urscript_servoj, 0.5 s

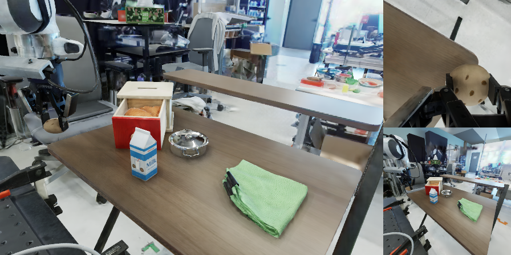R joints 18 29 14 -130 -20 159 15, 431 303 54, 1 1 -100, -56 83 0, 44. Camera 251 -339 321, 66 63 -41, 71 -71 4
servoj([0.3181, 0.5013, 0.2477, -2.2755, -0.3437, 2.7687, 0.2550])
rq_move(128)

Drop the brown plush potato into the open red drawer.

servoj([0.1578, 0.2856, 0.3460, -2.2523, -0.1883, 2.5156, -0.0476])
rq_move(243)
